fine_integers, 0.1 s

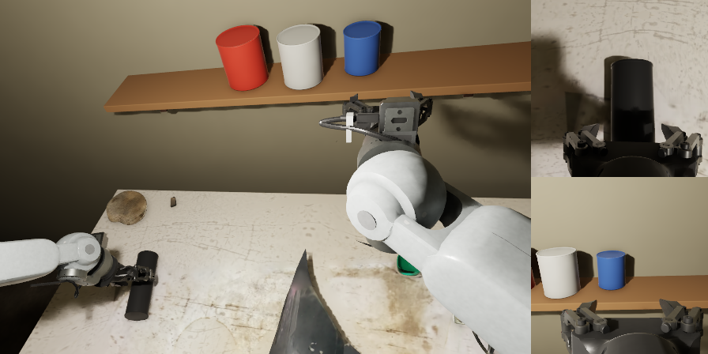R 688 -249 515, 97 0 -26, 0 -100 0, 89. L 496 414 36, 24 6 -97, 24 -97 0, 89. Camera 157 -210 894, 64 27 -72, 18 -96 -20
68776,-24853,51476,-24881,1,-19109,8940,49603,41449,3581,-30639,-3810,-3903,8940

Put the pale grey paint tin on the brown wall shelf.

68784,-24843,51495,-24884,10,-19120,8940,49954,41408,3103,-30646,-3807,-3986,8940
